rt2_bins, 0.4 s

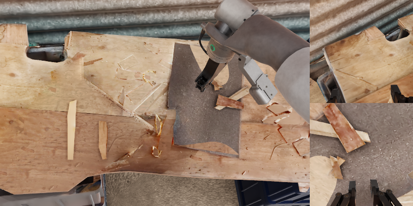R 536 -214 43, -3 2 -100, -73 68 4, 21. L 467 411 197, 74 -36 -57, -43 -90 1, 72. Camera 150 -2 845, 38 -10 -92, -4 -99 10

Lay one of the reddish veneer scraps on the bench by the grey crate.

0 135 115 124 128 128 136 183 128 128 128 128 128 128 0
